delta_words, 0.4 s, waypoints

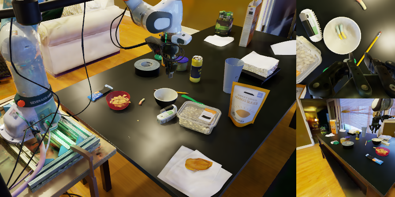R 101 560 1027, 1 100 1, -30 -1 95, 29. Camera 716, 0 57 82, 100 0 0

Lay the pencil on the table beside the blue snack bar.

R right 19 down 41 away 77 cw 28 tipleft 1 open 1
